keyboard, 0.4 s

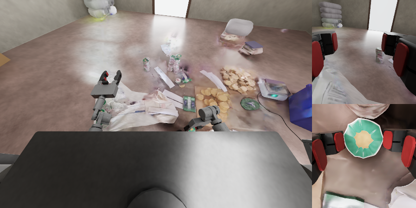R 386 957 256, 0 100 -1, -98 0 -18, 72. L -409 557 677, 0 6 100, 100 0 0, 106. Base. Camera 977, 0 86 51, 100 0 0

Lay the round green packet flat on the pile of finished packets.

R> d4 r60 w17 x11
